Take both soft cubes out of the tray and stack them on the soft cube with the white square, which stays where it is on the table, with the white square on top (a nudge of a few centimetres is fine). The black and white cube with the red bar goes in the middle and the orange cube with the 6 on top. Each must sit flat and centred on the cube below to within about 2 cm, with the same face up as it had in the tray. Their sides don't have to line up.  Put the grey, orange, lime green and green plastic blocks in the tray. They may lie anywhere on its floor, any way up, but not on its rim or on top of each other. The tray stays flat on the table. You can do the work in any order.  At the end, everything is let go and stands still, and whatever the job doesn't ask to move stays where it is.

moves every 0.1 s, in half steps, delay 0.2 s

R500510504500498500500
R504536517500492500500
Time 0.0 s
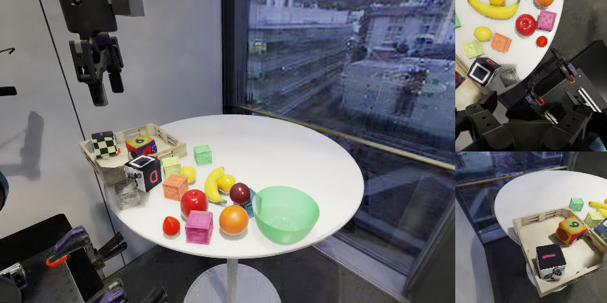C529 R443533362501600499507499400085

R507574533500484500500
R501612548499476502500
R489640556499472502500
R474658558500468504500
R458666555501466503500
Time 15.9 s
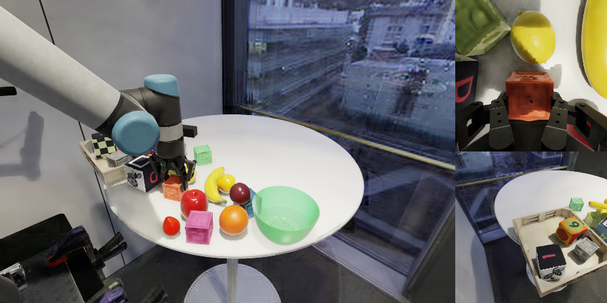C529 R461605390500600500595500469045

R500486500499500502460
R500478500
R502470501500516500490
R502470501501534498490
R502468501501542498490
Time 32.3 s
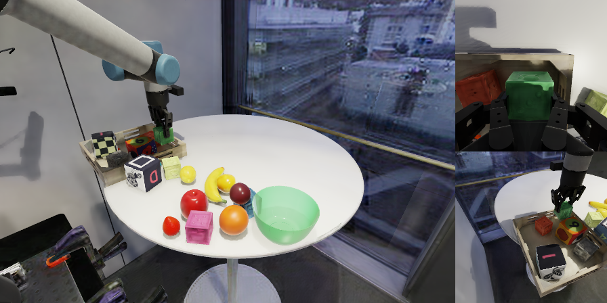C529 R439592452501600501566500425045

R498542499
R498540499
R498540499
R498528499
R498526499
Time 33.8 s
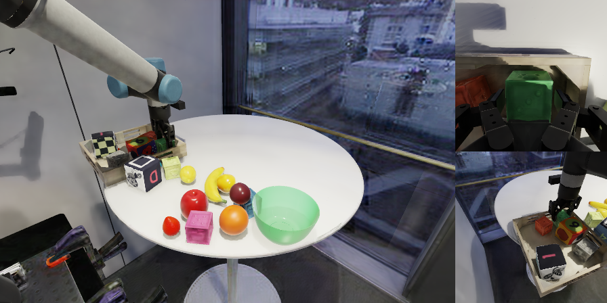C529 R439604452500600500567500426065

R501470503
R501468503
R501466503
R503464503503500499507
R503466503503500499507
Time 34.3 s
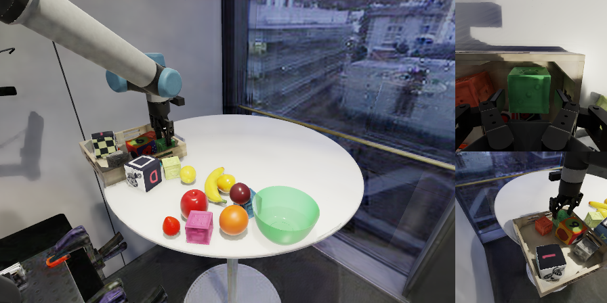C529 R439599452499600499567500426065

R503476503503500499506
R501484503
R500492504
R501492503
R501494503
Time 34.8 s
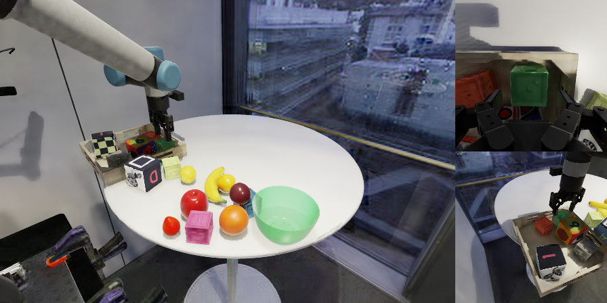C529 R439595452500600500567500425072

R501494503
R501496503
R501496503
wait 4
R512496479500506500500
R541492426500520500500
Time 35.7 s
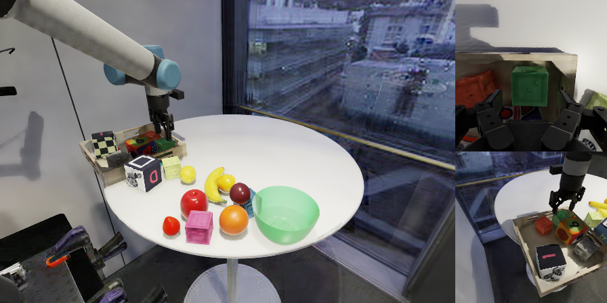C529 R439594452500600500567500425072

R568488359500538500500
R573490318500550500500
R557494321500550500500
R534500372500536500500
R513502437498518499500
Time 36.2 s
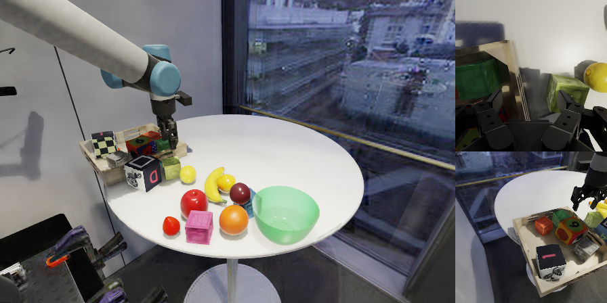C529 R450592428500600500548500412072

R502504484
R499504497
R499504497
R499504497
R499504497
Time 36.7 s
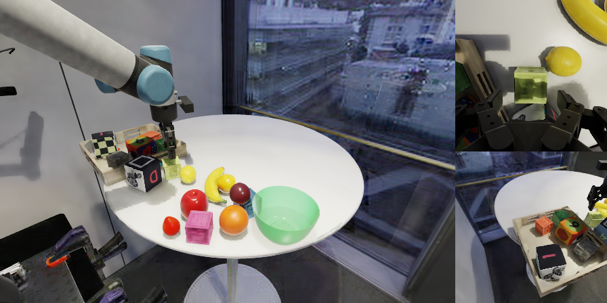C529 R453592416501600500537500407072

R499504497
R499504497
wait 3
R496512499
R493522495
R493530495
R494532498499502502500
R498534499
R498534499
R500534500
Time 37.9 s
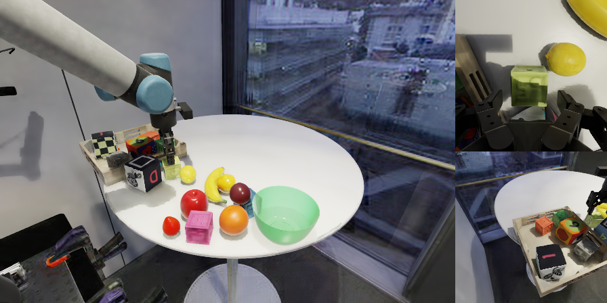C529 R452598415500600499536500407072

R499534502
R499528502
R498524499
R498514499
R498512499
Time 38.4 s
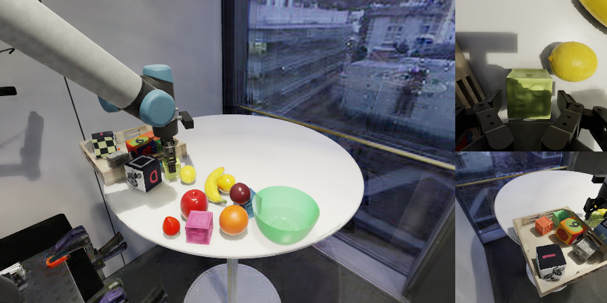C529 R452604415500600499536500407072

R497504501502500501460
R498502499502500501460
R500498500500500500460
R500496500500498500460
R500494500500498500460
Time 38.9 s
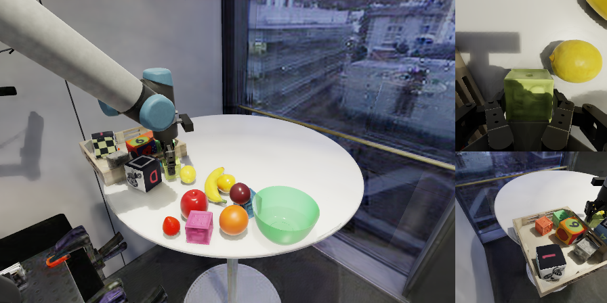C529 R452606415500600500536500407050

R500492500500500500460
R499482502500500500460
R501472503
R503464503
R503464503
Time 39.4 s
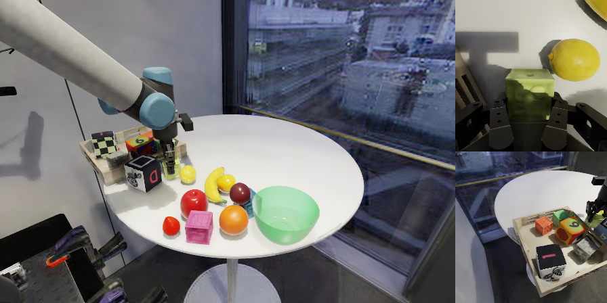C529 R452605415499600499536500407045

R503464503
R502464505
R502462505
R502462505
R503462503
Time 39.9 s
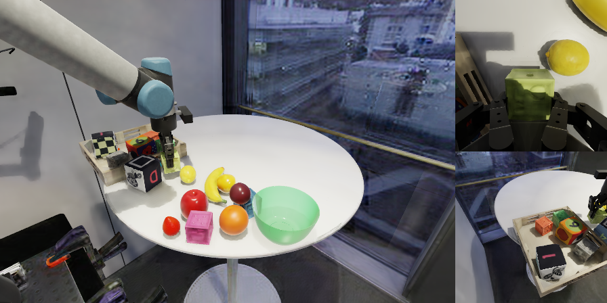C529 R452598415499600499536500407045

R503462503
R503462503
R503462503
R503462503
R502462505
